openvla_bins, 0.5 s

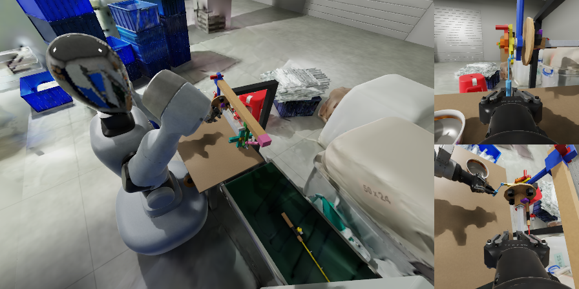R 6 -143 958, 33 5 94, 76 -60 -23, 21. L -70 -199 1237, 92 -16 35, 36 70 -61, 16. Camera 1304, 0 -65 -76

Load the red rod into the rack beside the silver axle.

128 128 128 128 128 128 55 118 111 102 128 128 128 0
